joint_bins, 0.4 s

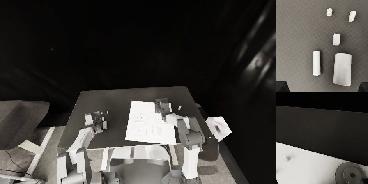R joints 10 118 68 21 0 0, 531 -156 34, 86 15 -49, 17 -98 0, 37. L joints 14 86 49 -18 0 0, 328 331 46, 56 14 -82, 24 -97 0, 33. Camera -58 20 865, 70 0 -72, -2 -100 -2

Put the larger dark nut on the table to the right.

128 128 128 128 128 128 128 130 118 104 158 127 129 113
